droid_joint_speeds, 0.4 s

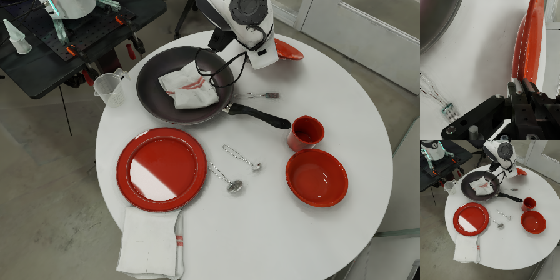R joints -17 48 33 -96 15 133 -15, 624 244 140, -17 56 -81, -16 80 58, 6. Camera 922 -329 741, -30 35 -89, 75 67 1

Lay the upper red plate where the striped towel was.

[0.02, 0.17, -0.06, 0.11, -0.03, 0.02, -0.07, 1.00]
